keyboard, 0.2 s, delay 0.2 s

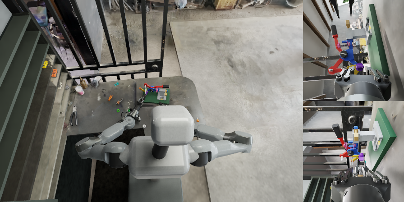R 69 1184 640, -71 0 70, 1 100 0, 31. L -55 1210 737, 46 2 89, -9 100 2, 35. Camera 1283, 0 87 49, 100 0 0

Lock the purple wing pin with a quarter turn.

L> d1 w3
